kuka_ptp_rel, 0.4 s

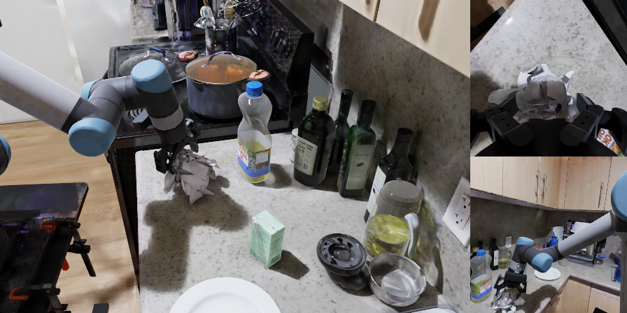R joints -184 -83 120 -136 -78 217, 516 149 82, 17 20 -97, 62 74 26, 85. Camera 578 -691 719, 7 80 -60, 100 -9 0

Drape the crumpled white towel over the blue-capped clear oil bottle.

PTP_REL {A1 0.02, A2 -0.03, A3 -0.17, A4 0.45, A5 0.02, A6 0.03}
GRIP(76.6)
